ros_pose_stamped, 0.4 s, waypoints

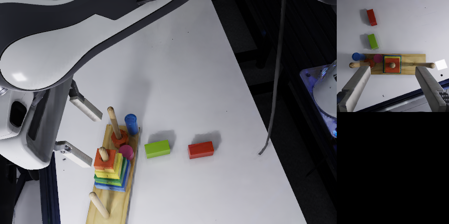R 649 78 243, -37 13 -92, 33 94 0, 77. Camera 575 371 815, -12 -47 -87, -97 24 0
pose: {position: {x: 0.6489, y: 0.0780, z: 0.2428}, orientation: {x: -0.164, y: -0.965, z: -0.034, w: 0.200}}
gripper: {position: 0.0769}

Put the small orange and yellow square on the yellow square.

finished: true
